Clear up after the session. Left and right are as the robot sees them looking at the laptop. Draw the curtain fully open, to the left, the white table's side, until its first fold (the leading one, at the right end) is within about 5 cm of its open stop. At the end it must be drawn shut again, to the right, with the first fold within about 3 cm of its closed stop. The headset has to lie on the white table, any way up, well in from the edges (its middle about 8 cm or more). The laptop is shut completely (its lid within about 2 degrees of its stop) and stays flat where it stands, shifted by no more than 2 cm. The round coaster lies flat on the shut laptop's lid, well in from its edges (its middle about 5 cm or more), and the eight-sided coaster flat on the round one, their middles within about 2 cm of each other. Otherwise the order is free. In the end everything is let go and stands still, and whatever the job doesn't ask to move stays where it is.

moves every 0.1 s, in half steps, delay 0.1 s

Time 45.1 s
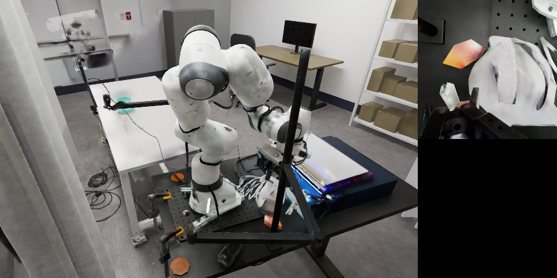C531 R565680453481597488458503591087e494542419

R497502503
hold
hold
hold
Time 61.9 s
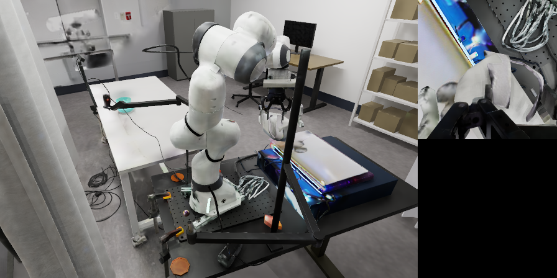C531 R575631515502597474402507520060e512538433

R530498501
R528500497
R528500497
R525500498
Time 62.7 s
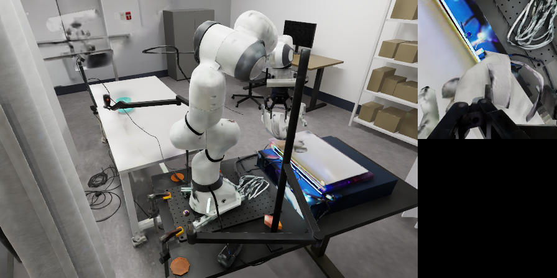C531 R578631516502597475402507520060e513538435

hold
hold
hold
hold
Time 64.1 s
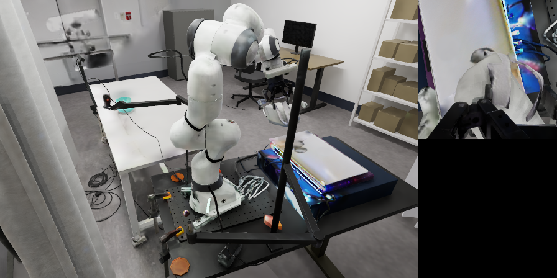C531 R584623533531590471406526480060e508535451

R505536705442404478490e481526696
R483576725436396486490e493546702
R455616737434390494490e506566698
R428652740435388503490e520584692
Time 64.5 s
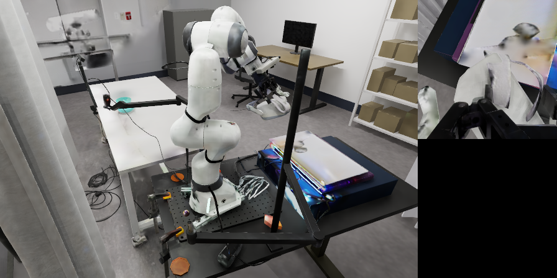C531 R581628565558577471434522428060e504538477

R450616666454424505490e521568633
R431634660455424512490e531578624
R407650660454414519490e540590615
R363678675454400529490e550608616
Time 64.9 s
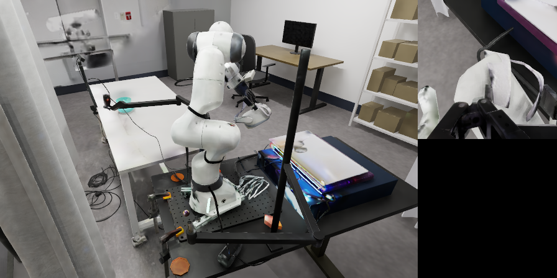C531 R566652594566573482477496403060e505550500

R393636627468430523490e540584585
R372644620471430529490e547596581
R357640619473424534490e554606573
R327640628478416543490e563620569
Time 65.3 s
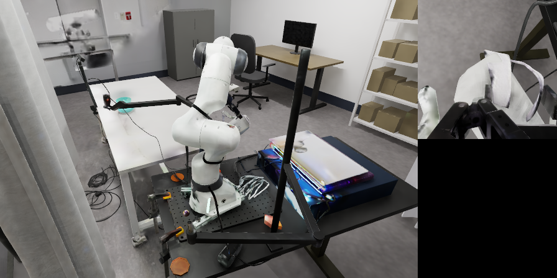C531 R544678614560580495523476406060e511564515

R315630626485418548490e566630563
R322606619492426551490e566632552
R345574614499436550490e564628538
R372544606507446547490e561618526
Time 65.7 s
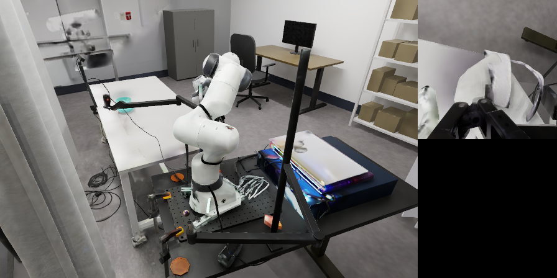C531 R514698631539592509565479427060e519581524

R400518599510456544490e556606517
R422500588513464539490e549592509
R442490574514472533490e538576504
R455484559512480526490e529558500
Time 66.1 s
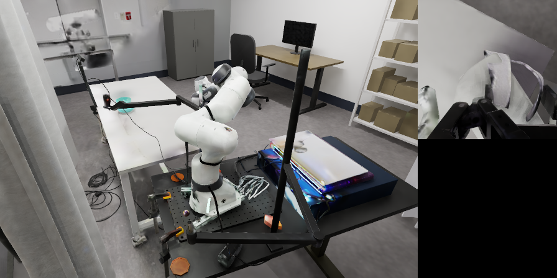C531 R500703643517597518583496444060e526596527

R466482541511486520490e520538500
R472482527507490514490e512520499
R475482517505494509490
R475480511505496504490
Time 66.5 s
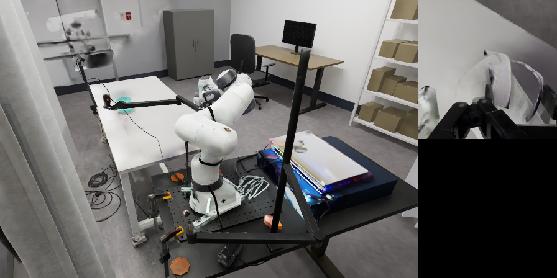C531 R498704649508597522586505449060e529603527

R474478508505496504490
R475478506505496504490
R475478506505496504490
R480482504
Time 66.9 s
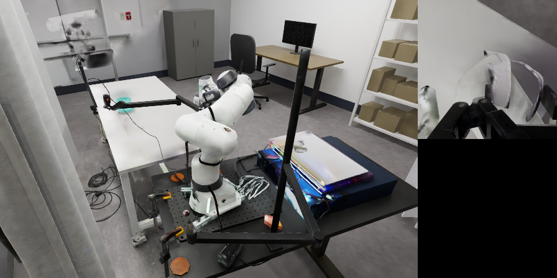C531 R497703650506597523586506450060e529603527

R488488501
R495494496
R500498496
R501500494
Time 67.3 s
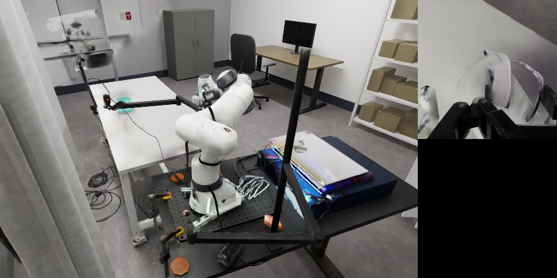C531 R494701651505597524587508451060e529603527

R501500494
R501500494
R503498495
R502496496
R503496499
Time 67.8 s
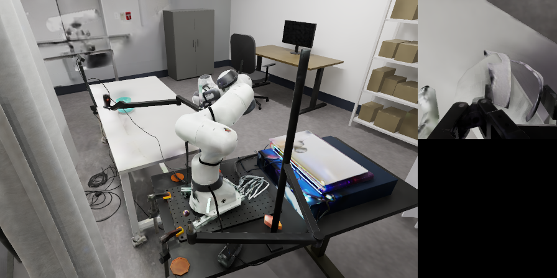C531 R494702650504597524587508451060e530603527

R502494501
R500496500
R500496500
hold
hold
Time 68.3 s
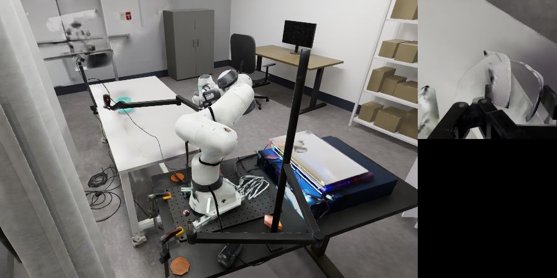C531 R494701650504597524587509451060e530603527

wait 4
R503508499
R503514499
R503516499
R502520501
R499522502
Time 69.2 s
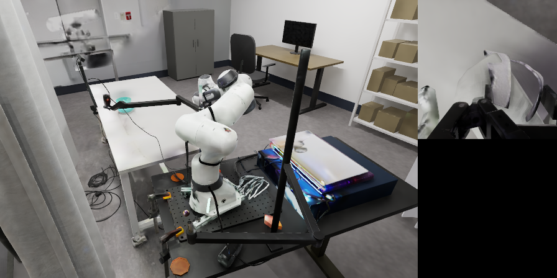C531 R495702650505597524587508451060e530603527

R498522504
R497526505
R494528508
R493528510e484512510
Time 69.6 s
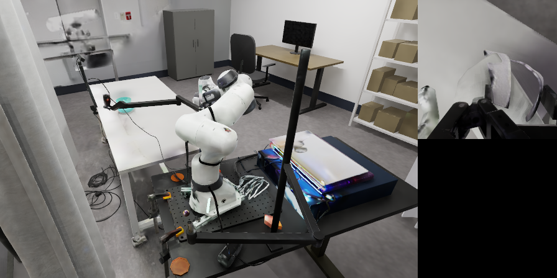C531 R496703649505597523587507451060e530603527

R491530511e482514510
R491532509
R491526509
R491524511
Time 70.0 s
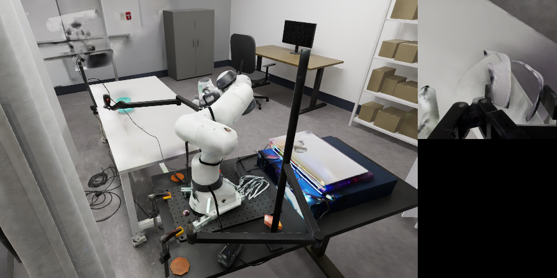C531 R496707649506597524588506452060e529603527

R491524511
R490524513
R490528513
R488532512500504504490
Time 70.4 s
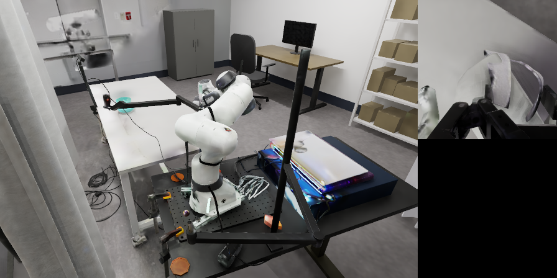C531 R496708648507597524588506452060e529604527

R487532514500504504490
R488532517500504504490
R490534517502504505490
R489532519502504505490
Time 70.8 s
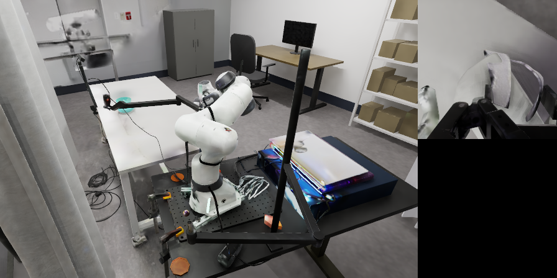C531 R496710648507597523588506452060e529605528

R492534518502504505490
R491538516
R491540516
R492540514
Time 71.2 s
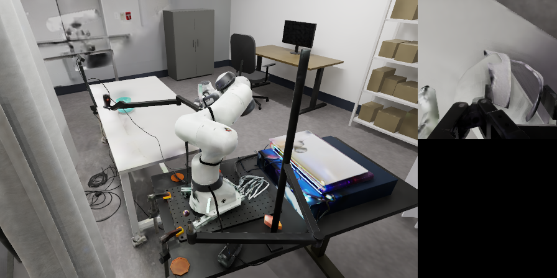C531 R496711648506597524587507452060e528605528

R500500500500500500490
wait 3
R500500500500500500527
R500500500500500500527
R500500500500500500527
